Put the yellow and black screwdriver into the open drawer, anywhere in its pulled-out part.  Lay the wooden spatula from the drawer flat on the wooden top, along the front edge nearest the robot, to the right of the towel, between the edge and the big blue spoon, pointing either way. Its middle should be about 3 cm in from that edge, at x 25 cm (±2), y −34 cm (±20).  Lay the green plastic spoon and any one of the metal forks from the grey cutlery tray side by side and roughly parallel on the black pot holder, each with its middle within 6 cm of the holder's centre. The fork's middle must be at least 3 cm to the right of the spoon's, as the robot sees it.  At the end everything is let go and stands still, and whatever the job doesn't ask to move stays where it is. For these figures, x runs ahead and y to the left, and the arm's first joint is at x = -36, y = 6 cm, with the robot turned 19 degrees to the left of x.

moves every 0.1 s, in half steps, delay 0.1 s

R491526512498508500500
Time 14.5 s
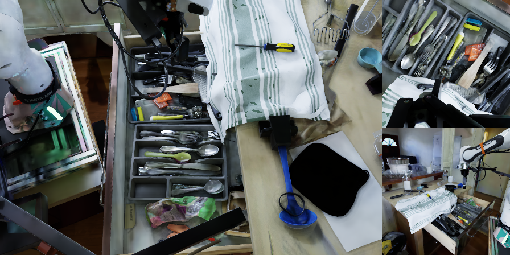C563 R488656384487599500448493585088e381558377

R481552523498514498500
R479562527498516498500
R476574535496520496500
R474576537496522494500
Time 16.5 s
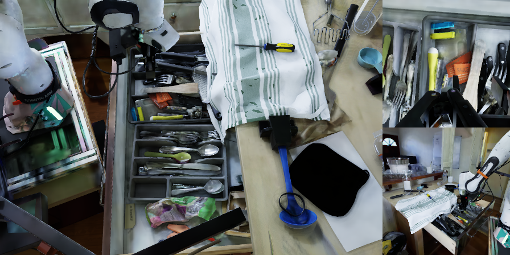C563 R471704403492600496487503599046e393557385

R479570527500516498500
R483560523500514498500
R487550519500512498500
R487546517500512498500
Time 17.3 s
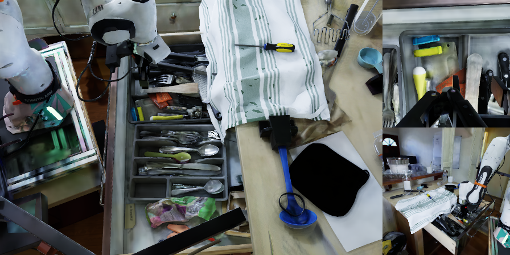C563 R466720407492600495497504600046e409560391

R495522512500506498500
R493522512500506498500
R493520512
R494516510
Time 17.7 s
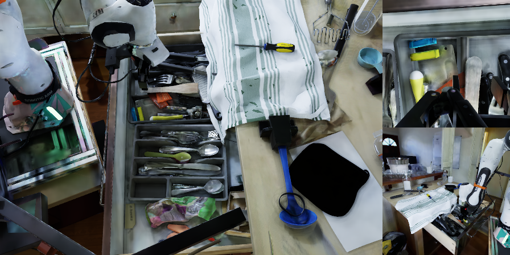C563 R465723408492600496500504600046e413561393

R496510508
R498504508
R498502508
R500500508
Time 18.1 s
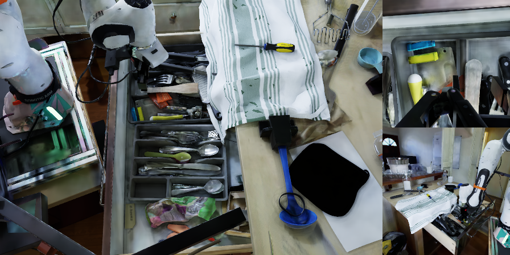C563 R464725408492600496500504600046e414561394

R498500506
R498500504
hold
hold
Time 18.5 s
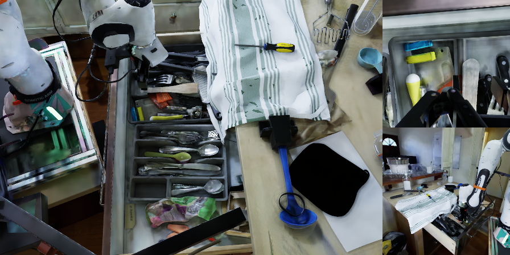C563 R464725409493600496501504600046e414561394

hold
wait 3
R498516498
R496534496
R496546496
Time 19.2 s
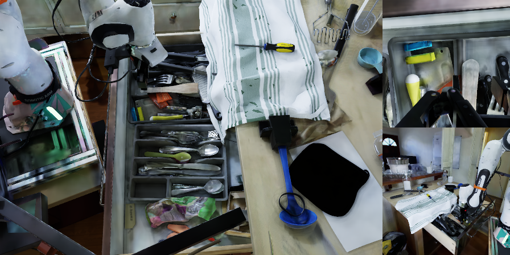C563 R464725409493600496501504600046e415562394

R498554496
R500552496
R504546496
R510536498
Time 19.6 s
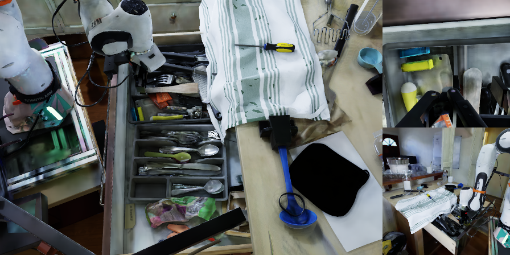C563 R462731409493600496501504600046e422565397

R512528499
R514518499
R514512499
R514506499
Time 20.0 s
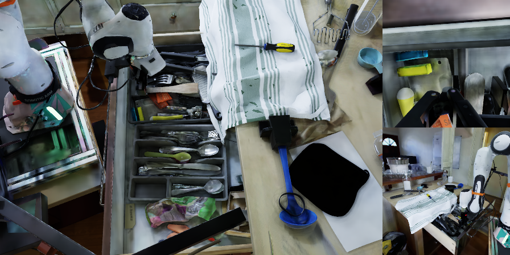C563 R462735409493600496501504600046e427567398

R512504499
R512502499498500500460
R510502500498500500460
R510502498498500500460
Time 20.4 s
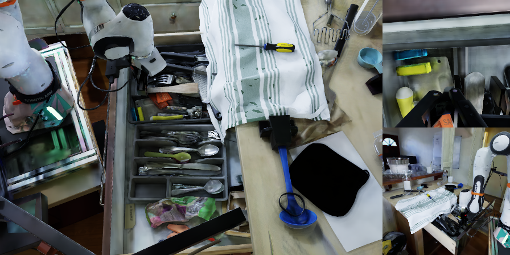C563 R463735409493600496501504600037e428568399

R506502496498500502468
R502502496500500502473
R500502496500500502473
R498500496500500502473
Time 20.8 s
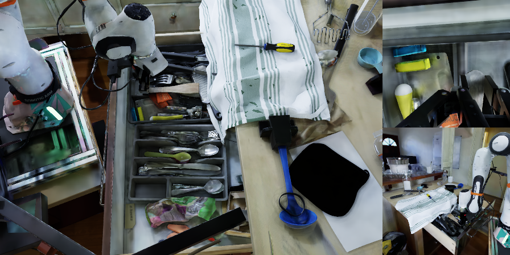C563 R464736409494600496501504600028e428568399

R498500496
R498500496
R498500496
R498500496
R498492500
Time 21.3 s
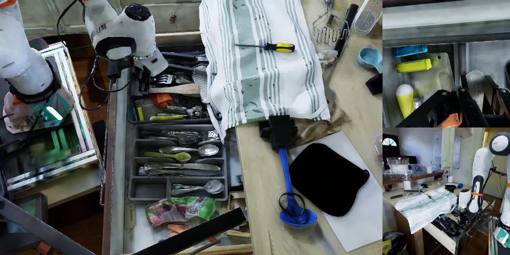C563 R464736408493600496502505600027e428568399

R496484502
R496466502
R496446502
R498420504
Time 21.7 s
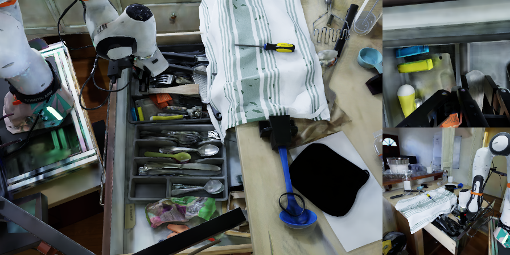C563 R464735408492600495502505600027e427567398

R500398504
R498412504
R492434504
R486460503
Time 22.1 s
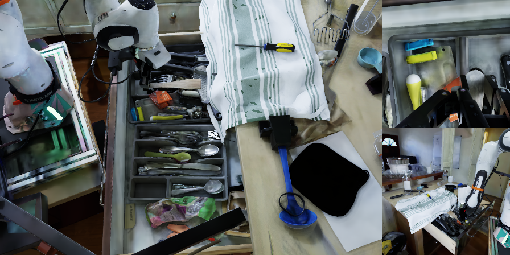C563 R466726408491599494501506600027e418563395

R484478503
R486486503
R488488503
R490488502
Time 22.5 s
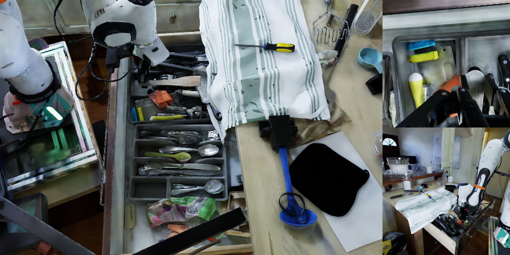C563 R465723408492600495501505600027e413561393

R494488502
R498492502
R500496502
hold
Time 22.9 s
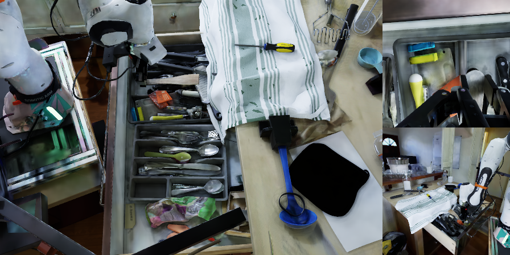C563 R464722408493600496501504600027e410560392

hold
R502504500
R502504500
R502504500
R502504500
R502504500
R502504500
R502504500
R501468488500514500490
R503432476502528500490
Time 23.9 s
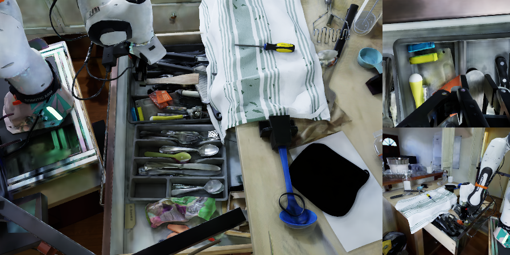C563 R463721408493600496501504600027e408560391

R502388464504542500490
R504354456506550498490
R508340450508556496490
R509340445510558494490
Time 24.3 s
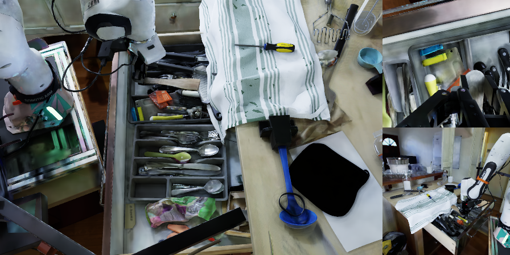C563 R464710403490599498519504598027e396558387

R523360435510560494490
R536380426508560494490
R550414423508554496490
R558442425506546500490
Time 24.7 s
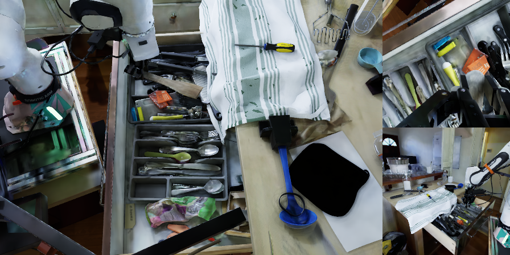C563 R469691393494600505545498589027e375559381

R563462427506542502490
R550478448502530504490
R554488447502530506490
R561494443502530506490
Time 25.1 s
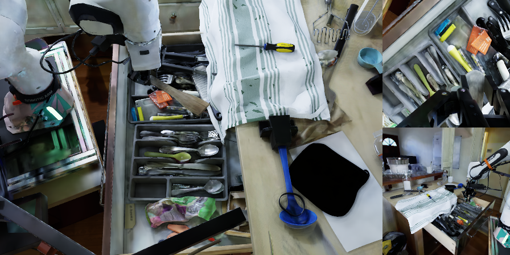C563 R476684383498600509560494580027e374559381

R571496435502532506490
R559498443502526506490
R563500439500528506490
R567498437502528506490
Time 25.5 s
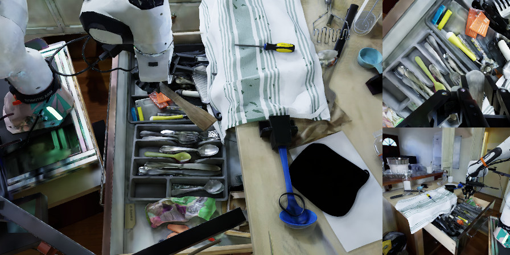C563 R484683376499599511569493572027e382558381

R575496430502532506490
R561498441502526506490
R563498437500528506490
R565498437500528506490
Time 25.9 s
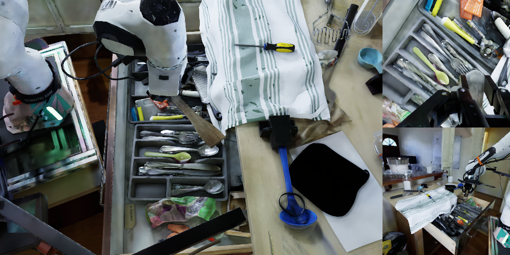C563 R493682367500599513577491563027e391557380

R573496428502532506490
R557498441502526506490
R561500437502528506490
R565500435502528506490
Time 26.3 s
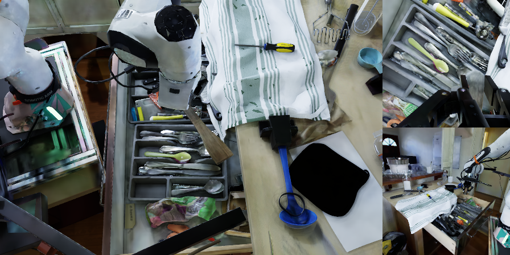C563 R501681359502599515584490553027e399558380

R571498429502532506490
R576498424502532506490
R580498420502532506490
R577500426500530506490
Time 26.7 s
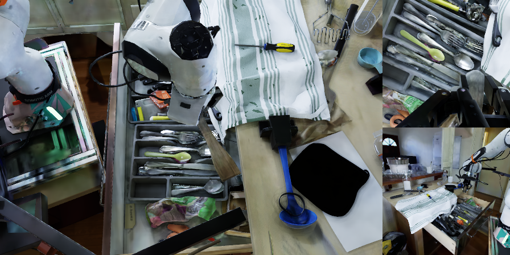C563 R510680350504598517590489542027e408560379

R581502426500530508490
R583504428500530508490
R575506434502526506490
R577508432502526506490
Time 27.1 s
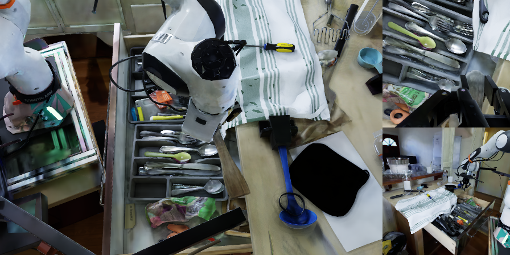C563 R520679341506598518595488530027e419563378

R581510432500526506490
R569508441500522506490
R575510442500522506490
R581512442500522508490
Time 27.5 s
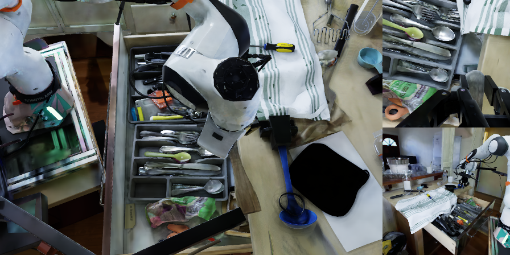C563 R530680334508598519597488521027e428568376

R566510451500518506490
R570526451498516506490
R570538453498516506490
R566540457500516506490
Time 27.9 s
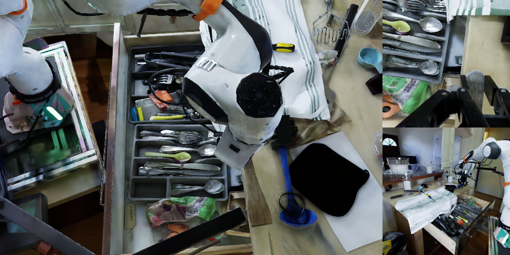C563 R539682328509598519598488514027e437574374

R554550465500512506490
R541554474498510506490
R529552483498508506490
R523544489498506504490
